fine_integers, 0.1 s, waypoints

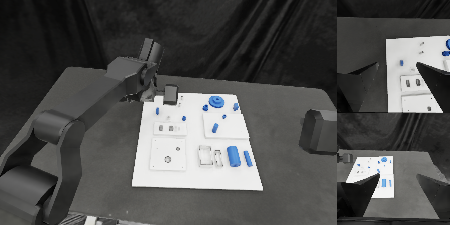R 353 -251 286, 77 1 -64, 0 -100 0, 86. L 554 120 100, 52 -1 -85, -1 -100 0, 86. Camera 143 35 547, 62 3 -78, 8 -100 2
35300,-25100,28569,-28363,-37,-13363,8567,55384,11983,10045,30159,-186,8550,8600

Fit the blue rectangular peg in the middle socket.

35301,-25100,28571,-28362,-37,-13364,8600,56493,9950,6658,30339,-211,8095,8600
